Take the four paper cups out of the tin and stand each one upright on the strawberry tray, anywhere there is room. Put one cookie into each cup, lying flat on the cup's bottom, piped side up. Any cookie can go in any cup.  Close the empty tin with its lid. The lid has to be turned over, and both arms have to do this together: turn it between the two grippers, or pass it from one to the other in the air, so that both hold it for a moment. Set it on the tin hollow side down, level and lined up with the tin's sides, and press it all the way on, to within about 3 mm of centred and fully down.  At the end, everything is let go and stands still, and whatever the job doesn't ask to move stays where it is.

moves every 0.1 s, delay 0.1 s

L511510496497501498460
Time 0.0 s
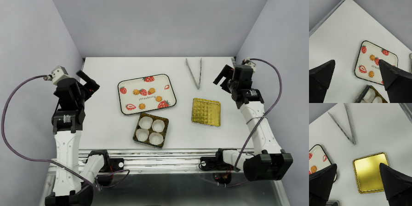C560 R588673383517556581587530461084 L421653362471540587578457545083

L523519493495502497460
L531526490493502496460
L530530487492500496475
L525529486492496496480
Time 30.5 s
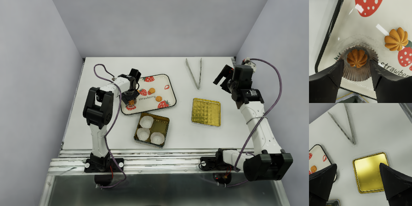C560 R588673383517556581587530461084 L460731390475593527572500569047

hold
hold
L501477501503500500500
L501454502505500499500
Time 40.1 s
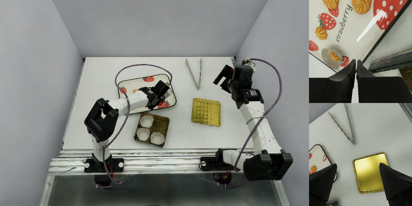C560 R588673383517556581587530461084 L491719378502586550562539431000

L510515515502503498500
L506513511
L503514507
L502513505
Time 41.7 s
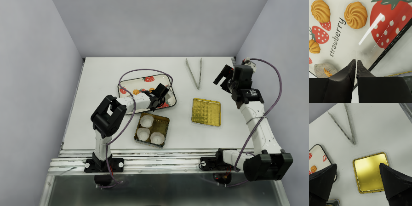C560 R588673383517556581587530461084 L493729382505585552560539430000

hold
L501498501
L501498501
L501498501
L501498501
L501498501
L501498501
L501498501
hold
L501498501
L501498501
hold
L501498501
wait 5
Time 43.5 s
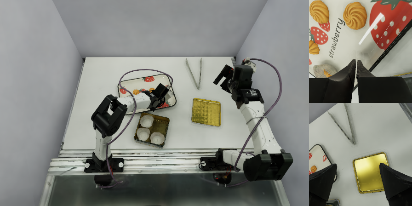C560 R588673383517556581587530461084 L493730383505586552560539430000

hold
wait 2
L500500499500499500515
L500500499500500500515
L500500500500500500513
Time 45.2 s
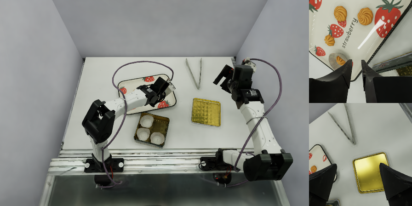C560 R588673383517556581587530461084 L495711381509583555562539432014

L491496459497497503500
L486506458497496504500
L486509458498496504500
L487510453498496504500
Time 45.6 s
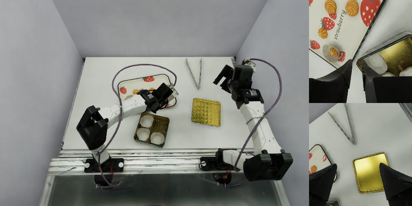C560 R588673383517556581587530461084 L497706367510584554561537430014

L491505460499497502500
L490507468500496502500
L488511475501495502500
L488514477501496503500
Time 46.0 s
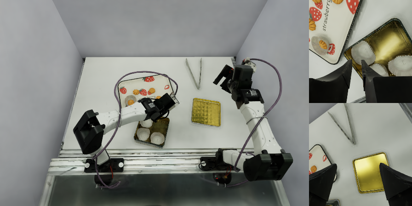C560 R588673383517556581587530461084 L497708356510585552560536429014

L490513479501497503500
L491508484501497502500
L491505487502496501500
L491505489502497501500
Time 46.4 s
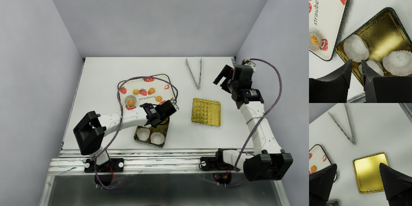C560 R588673383517556581587530461084 L497712350507586550560537429014

L491505488502497502500
L491505489502498502500
L491505489502498502500
L490505491502498502500
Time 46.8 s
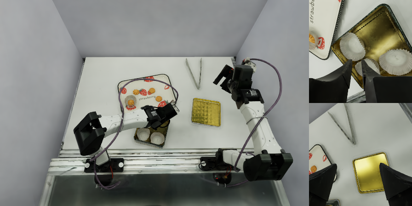C560 R588673383517556581587530461084 L497714347507586550560537429014

L490503494502498501500
L491500496502498501500
L491500497502498501500
L492499498502498501500
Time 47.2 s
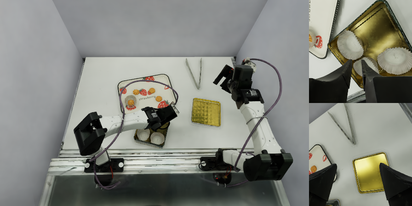C560 R588673383517556581587530461084 L497715346506587550560537429014

L492499498502498501500
L493499498
L494500498
L496500499
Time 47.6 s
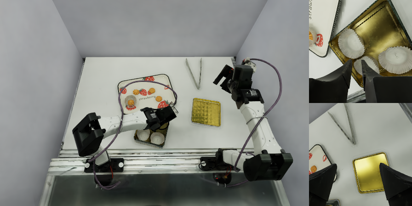C560 R588673383517556581587530461084 L495715346505586551561538430014

L498501499
hold
hold
hold
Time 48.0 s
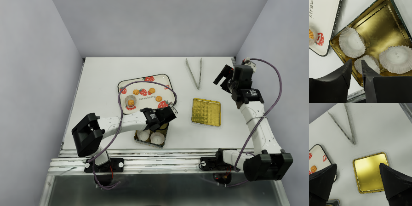C560 R588673383517556581587530461084 L495714345504586552561539431014

L500515500500501501505
L502526501500503500505
L503530502500503500500
L508528505501503499500
L513525508501503498500
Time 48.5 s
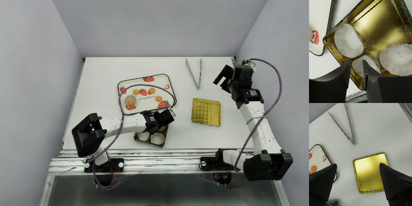C560 R588673383517556581587530461084 L492720344503586551560539430019

L512525509501502498500
L509522508
L507518508
L506515508
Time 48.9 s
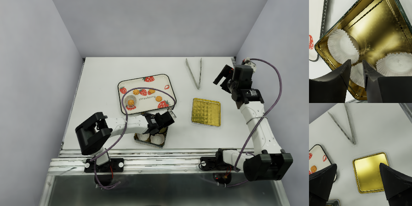C560 R588673383517556581587530461084 L494726345504586552560539430019

L505515507
L503516508
L501517508
L501516508
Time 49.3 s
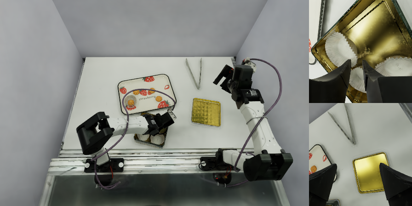C560 R588673383517556581587530461084 L494728346505585552560539430019

L502513506
L504510505
L504508505
L503508504
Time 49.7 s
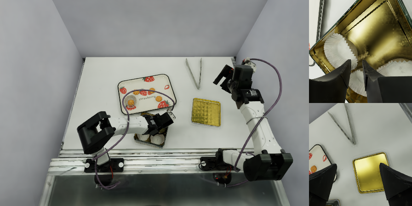C560 R588673383517556581587530461084 L494730346505585553560539431019

L503508504
L503508504
L502507503
L503504501
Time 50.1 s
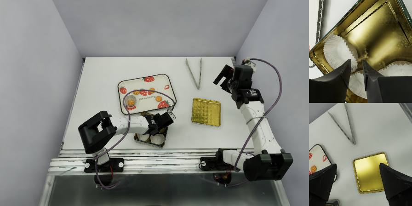C560 R588673383517556581587530461084 L494731347505585553560540430019

L503501500
L503500499
hold
hold
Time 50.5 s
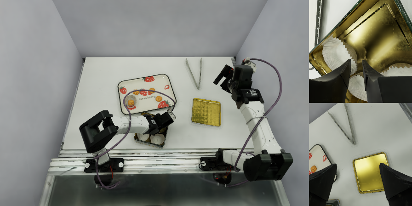C560 R588673383517556581587530461084 L494732348506585552559539429019

hold
hold
L500500500500500500481
L500500500500500500481
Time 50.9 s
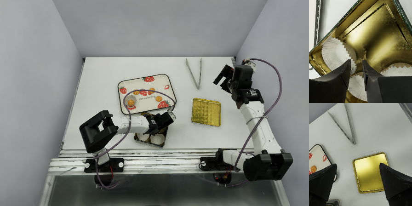C560 R588673383517556581587530461084 L495732347506585552559539429019

L500500500500500500489
hold
hold
hold
